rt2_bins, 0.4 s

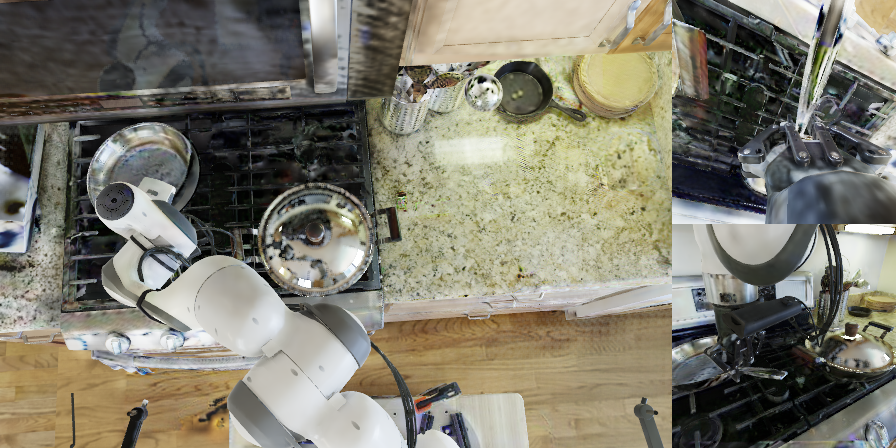R 509 450 118, 3 1 -100, -38 92 0, 29. Camera 190 93 1421, 25 -2 -97, -5 -100 0

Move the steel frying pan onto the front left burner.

0 95 150 128 126 133 101 254
